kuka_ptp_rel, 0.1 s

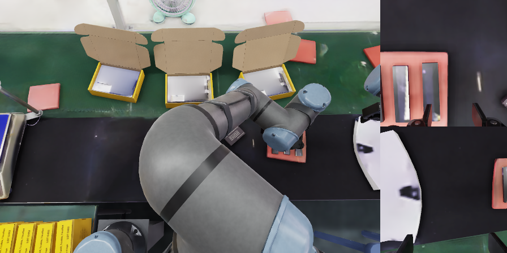R joints -122 -102 -110 -58 90 157, 371 -605 210, 0 0 -100, 15 99 0, 88. L joints -133 -126 -96 -48 90 -215, 371 -314 78, -1 1 -100, 16 99 0, 51. Camera 105 10 903, 35 -1 -94, -1 -100 1

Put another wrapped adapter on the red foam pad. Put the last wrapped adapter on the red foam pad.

L: PTP_REL {A1 1.01, A2 1.67, A3 -0.95, A4 -0.66, A5 0.07, A6 1.00}
L: GRIP(87.6)
